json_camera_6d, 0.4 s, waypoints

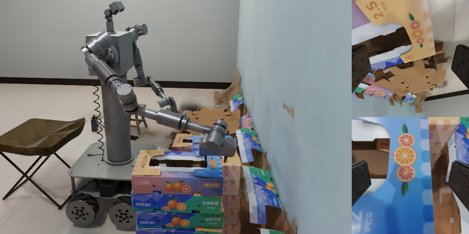R 176 187 1388, 4 53 85, 100 2 -6, 77. L 18 69 2236, 16 63 76, -88 -25 40, 78. Camera 1261, 0 -94 -34
{"right": {"position": [0.176, 0.187, 1.388], "rotation": [0.047, -0.849, 0.526, 0.998, 0.017, -0.062], "gripper": 0.077}, "left": {"position": [0.018, 0.069, 2.236], "rotation": [-0.443, 0.732, -0.518, -0.882, -0.252, 0.398], "gripper": 0.078}}

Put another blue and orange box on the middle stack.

{"right": {"position": [0.176, 0.187, 1.388], "rotation": [0.047, -0.849, 0.526, 0.998, 0.017, -0.062], "gripper": 0.078}, "left": {"position": [0.028, 0.145, 2.344], "rotation": [-0.211, 0.756, -0.620, -0.977, -0.182, 0.110], "gripper": 0.078}}
